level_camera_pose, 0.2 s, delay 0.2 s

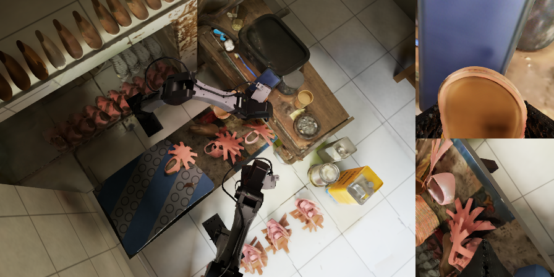R 168 1150 138, 12 88 46, -3 47 -88, 0. L 234 1221 473, 44 65 61, 82 -2 -57, 68. Camera 1311, 0 97 23, 100 0 0
R542787284512588546497547412000 L559805368544565561582498443068

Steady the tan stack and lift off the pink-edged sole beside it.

R542787285 L556807366539569561582504442063
